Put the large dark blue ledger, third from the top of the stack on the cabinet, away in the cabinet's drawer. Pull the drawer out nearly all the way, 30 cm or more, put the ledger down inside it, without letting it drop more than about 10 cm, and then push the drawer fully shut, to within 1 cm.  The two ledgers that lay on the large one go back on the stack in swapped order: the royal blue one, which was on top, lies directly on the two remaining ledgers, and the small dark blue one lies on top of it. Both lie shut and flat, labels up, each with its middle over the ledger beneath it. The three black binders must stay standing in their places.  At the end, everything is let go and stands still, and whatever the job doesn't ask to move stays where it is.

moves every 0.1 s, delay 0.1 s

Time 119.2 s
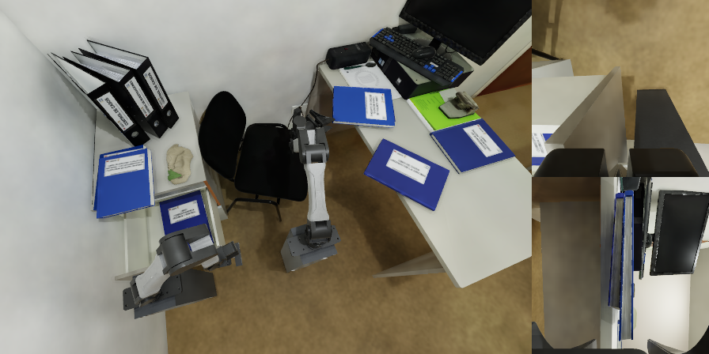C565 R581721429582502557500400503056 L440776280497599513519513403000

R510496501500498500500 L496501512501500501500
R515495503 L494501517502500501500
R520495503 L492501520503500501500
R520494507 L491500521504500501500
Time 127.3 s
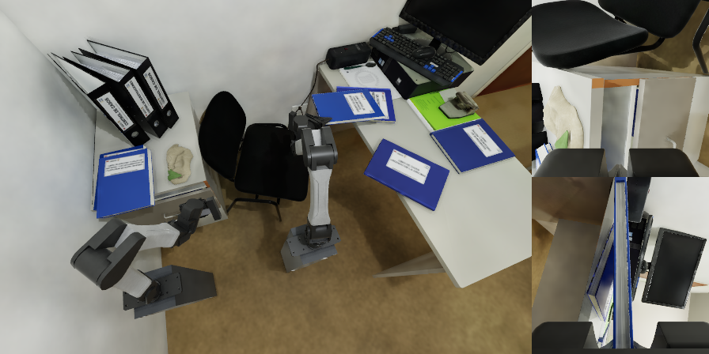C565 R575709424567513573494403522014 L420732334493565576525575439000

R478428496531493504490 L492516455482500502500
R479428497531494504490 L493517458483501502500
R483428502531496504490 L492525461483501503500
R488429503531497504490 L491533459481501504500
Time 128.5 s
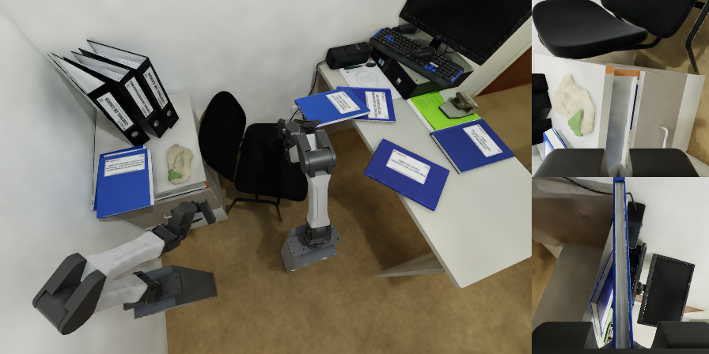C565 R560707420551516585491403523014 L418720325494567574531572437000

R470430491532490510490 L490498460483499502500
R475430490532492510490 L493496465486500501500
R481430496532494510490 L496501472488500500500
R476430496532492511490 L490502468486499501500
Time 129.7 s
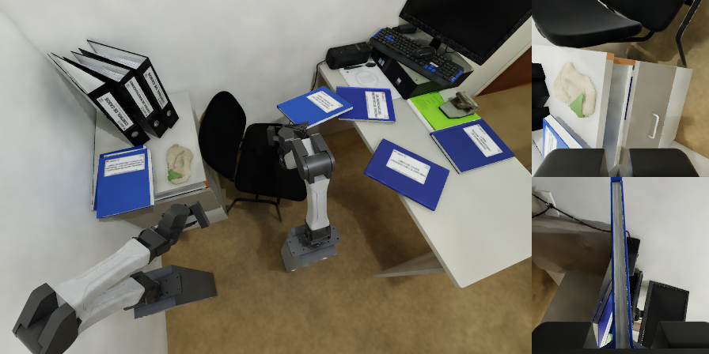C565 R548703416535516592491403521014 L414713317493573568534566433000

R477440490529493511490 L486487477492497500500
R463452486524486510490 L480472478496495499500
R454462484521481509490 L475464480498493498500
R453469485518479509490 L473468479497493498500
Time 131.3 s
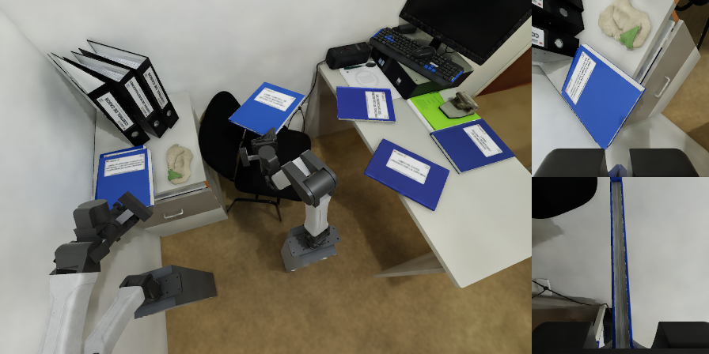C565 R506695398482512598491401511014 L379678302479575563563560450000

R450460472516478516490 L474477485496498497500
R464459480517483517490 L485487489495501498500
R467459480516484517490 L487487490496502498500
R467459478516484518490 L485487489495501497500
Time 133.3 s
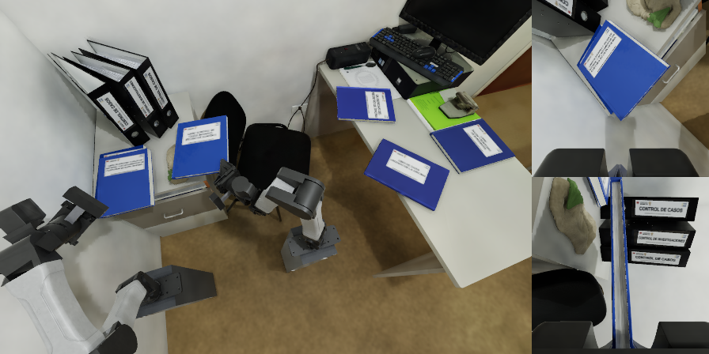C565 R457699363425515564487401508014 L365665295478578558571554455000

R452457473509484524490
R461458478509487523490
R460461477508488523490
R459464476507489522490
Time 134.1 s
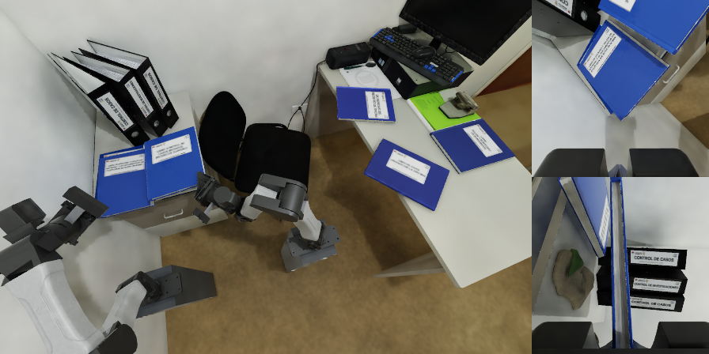C565 R435699349414511549490401505014 L365665295478578558571554455000

R458473481505498521490
R467473485505498520490
R467475484505498519490
R465478484504500518490
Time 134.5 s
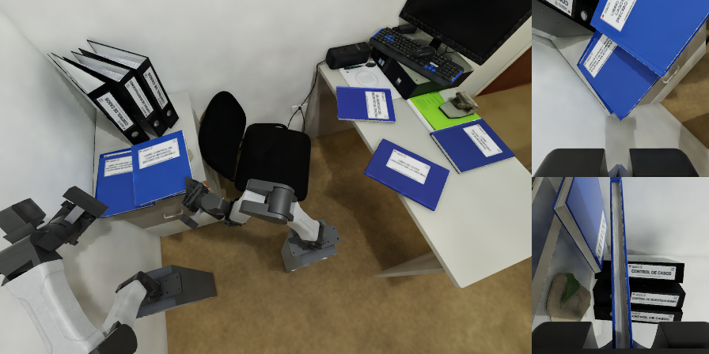C565 R424700344413508548492400503015 L365665295478578558571554455000

R459481483504501518490
R468481485504500517490
R469483483504500516490
R467486483504500516490
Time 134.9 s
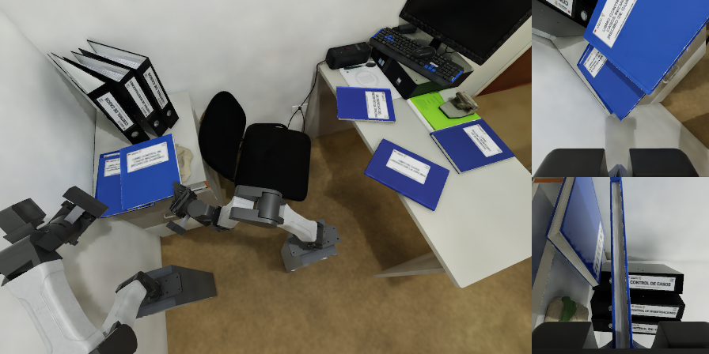C565 R414701339413507550493400502015 L365665295478578558571554455000

R461487482503501516490
R469486486503500516490
R470488485503500515490
R470490486503500515490
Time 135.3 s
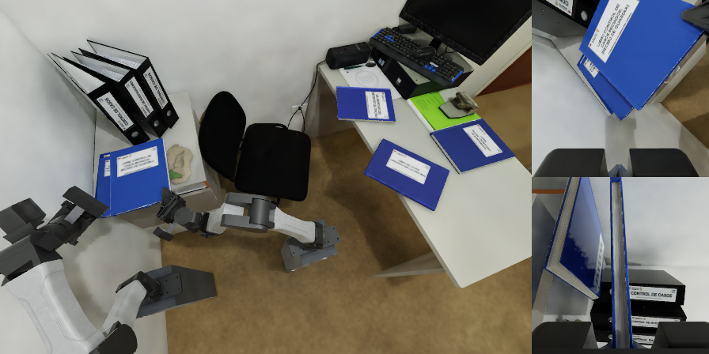C565 R403703335414506551494400501015 L365665295478578558571554455000

R469491489502500515490
R473492489502499515490
R478493494502499514490
R482493498502499515490
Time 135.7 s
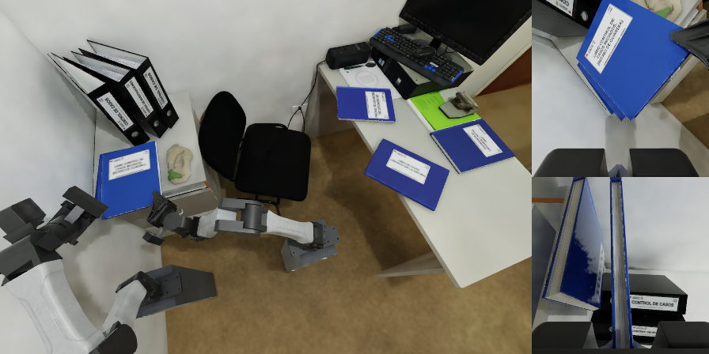C565 R395705332415505553495400500015 L365665295478578559571554455000

R485493501502499515490
R488492502502498515490
R490491503502498515490
R490489502502498515490
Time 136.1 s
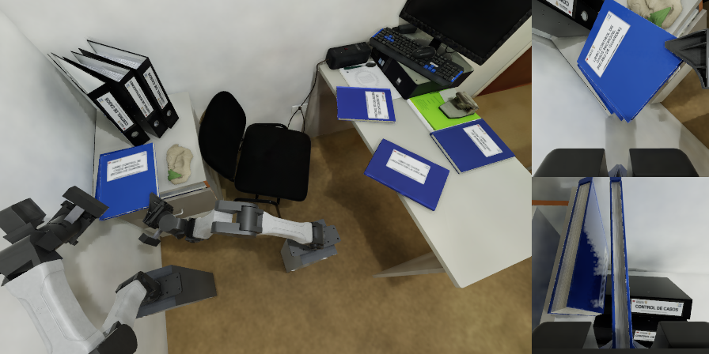C565 R392709332416506553493400500015 L365665295478578559571554455000

R488488501502497516490
R488487502502497516490
R491486502501497517490
R493484501501497516490
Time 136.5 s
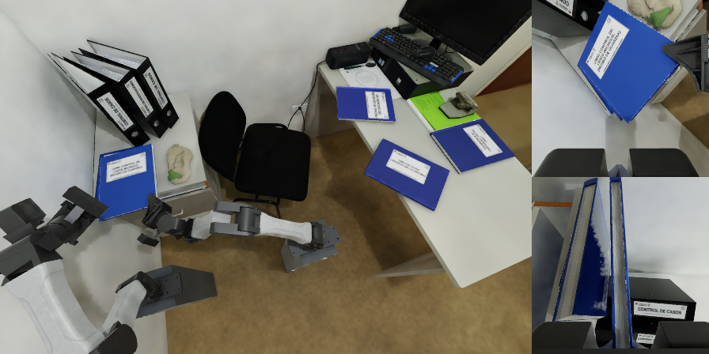C565 R389710332416506553493400500015 L365665295478578559571554455000

R495483502501497516490
R495483502502497517490
R495482501502497517490
R495481501502497517490
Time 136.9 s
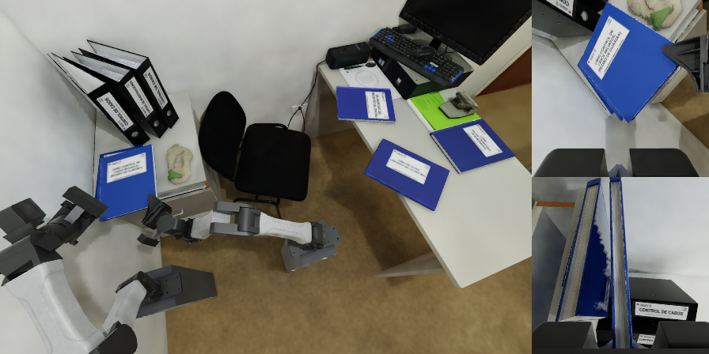C565 R389711333416506553492400500015 L365665295478578559571554455000

R497480501501497517490
R498475502501498518490
R499469501501499518490
R499468500501499517490
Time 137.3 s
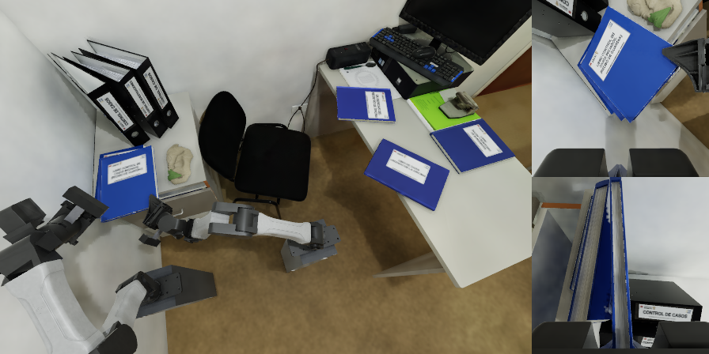C565 R388714333415506552493400499015 L365665295478578559571554455000

R501468499501500516490
R501469498501500516490
R501472499500500514490
R501476499500500512490
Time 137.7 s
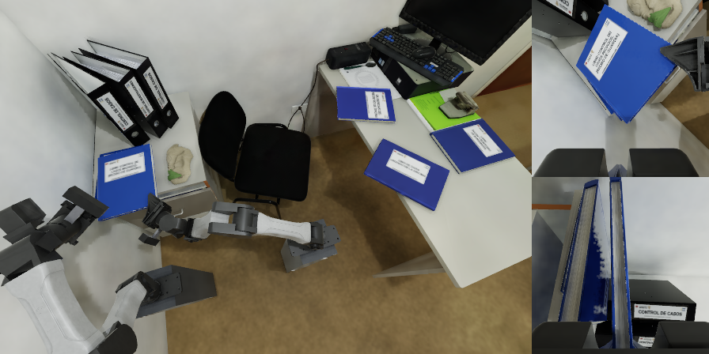C565 R388711333415500552499400498015 L365665295478578559571554455000

R501482499500500509490
R501487499500500506490
R501491499500500504490
R501493499500500503490
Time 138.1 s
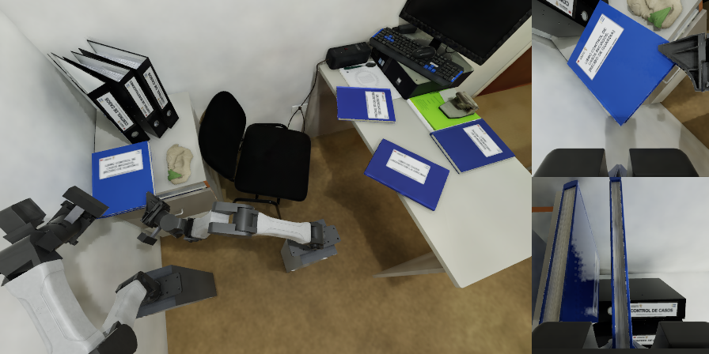C565 R388708333415495552504400498015 L365665295478578559571554455000

R501493499500500503490
R501493499500500503490
R501501499500501502490
R501509500499501501490
R500517500499502499490
R500523501499502498490
R501523500499502498490
R502525501499502497490
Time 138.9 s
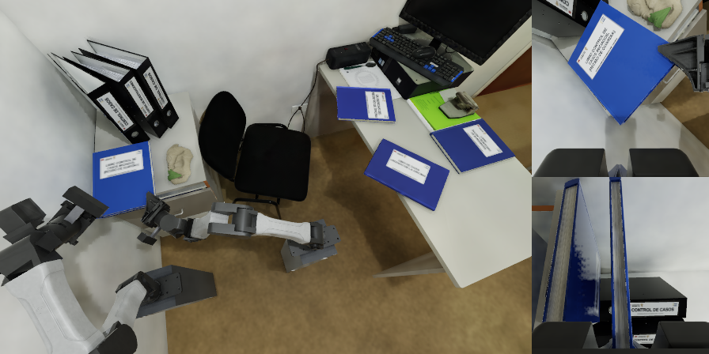C565 R388711334415496553503400498015 L365665295478578559571554455000

R502523501499502497490
R501520500498502497490
R500515500
R500515499498501498490
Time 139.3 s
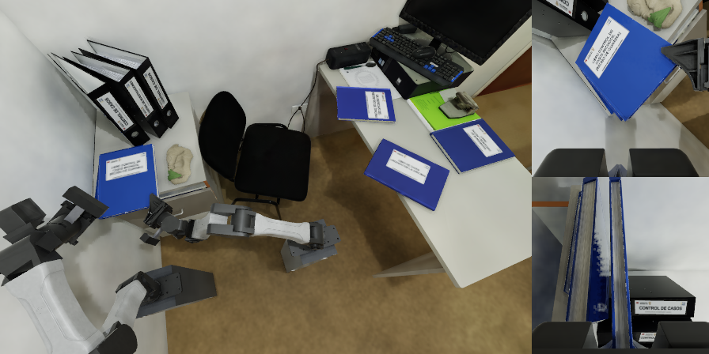C565 R388715334416498554501400498015 L365665295478578559571554455000

R500517499498500497490
R500521498498500495490
R501525498498500494490
R501526498498500493490
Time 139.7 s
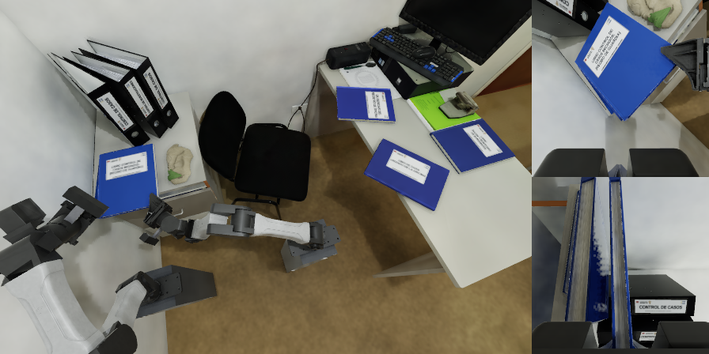C565 R388715334416498555502400499015 L365665295478578559571554455000

R500524498498500494490
R500521498498500494490
R500518498499500495532
R500516498499500496532
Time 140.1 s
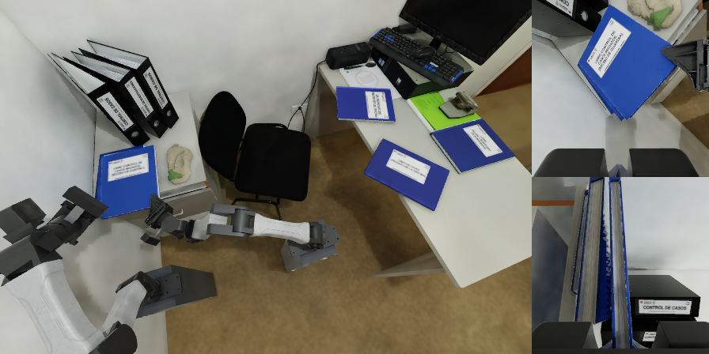C565 R388717334416499555500400499017 L365665295478578559571554455000

R501516498499500496529
R502527499499500491507
R504535499499500488500
R504535499499500488500
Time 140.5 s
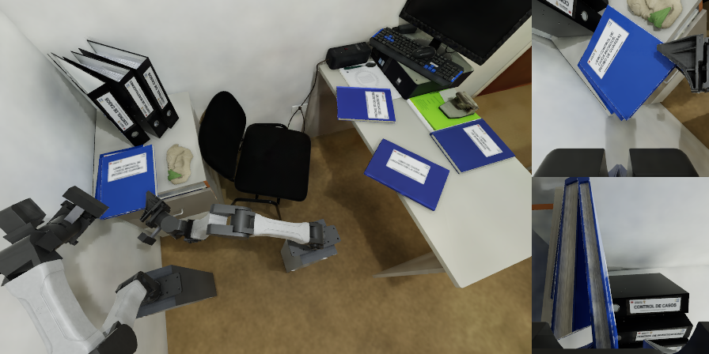C565 R387712334417493555508400499046 L365665295478578559571554455000

R503534499499500488500
R503532499499500488500
R503526499499500490500
R503517499499500493500
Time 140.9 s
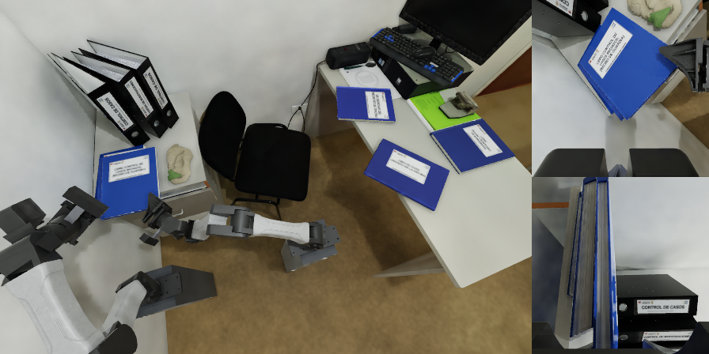C565 R388718334416499555502400500046 L365665295478578559571554455000

R502512499499500495500
R502511500499500495500
R501510500500500495500
R501507500500500496500
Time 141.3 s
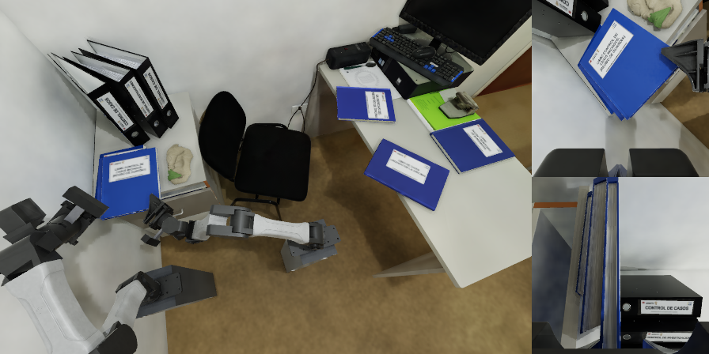C565 R388719334416501555499400500046 L365665295478578559571554455000

R501504501
R500502501
hold
R500498501
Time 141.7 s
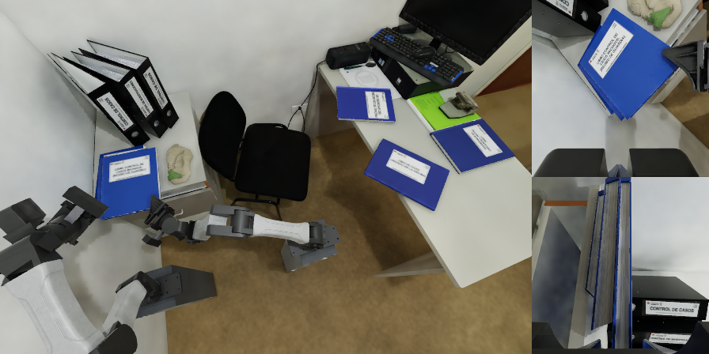C565 R389721334416503555496400500046 L365665295478578559571554455000

R499497501
R499497501
R499497501
R499497500
R499497500
R499497501
R499497500
R500497500
R499497500
R499497500
R499497500
R499497500
R500497501
R500497500
R499497500
R512497492
R525497484
R525497485
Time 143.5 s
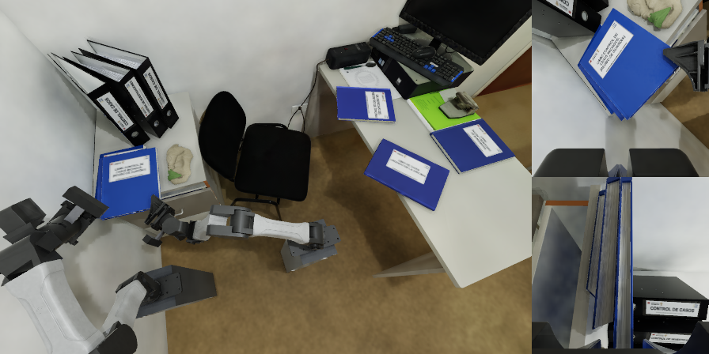C565 R391723333416505555495400500046 L365665295478578559571554455000

R528492481
R531485480500501505500
R541480490500502505500
R544477498499503505500
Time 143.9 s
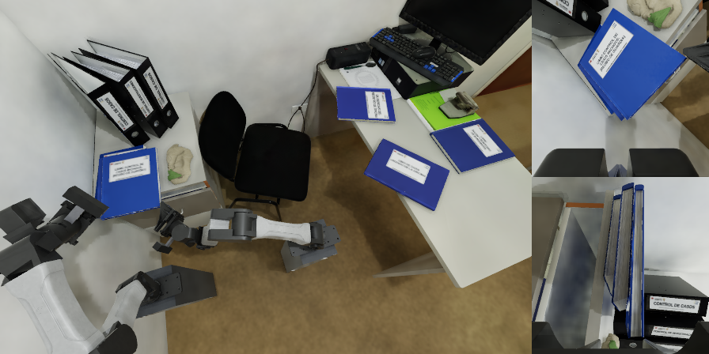C565 R401724326416507554492400500046 L365665295478578559571554455000

R541474513499504505500
R538472523499505505500
R534474530499505505500
R534477536499505504500
